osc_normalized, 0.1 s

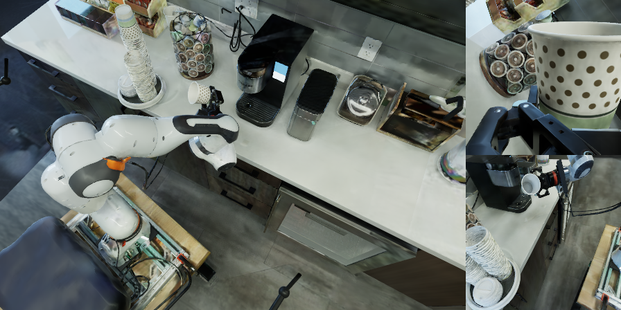R 562 64 243, 57 82 -5, 46 -26 85, 76. Camera 36 -515 1198, 36 30 -89, 65 -76 1

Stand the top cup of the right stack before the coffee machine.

[0.013, -0.055, -0.069, 0.063, 0.099, -0.016, -0.73]
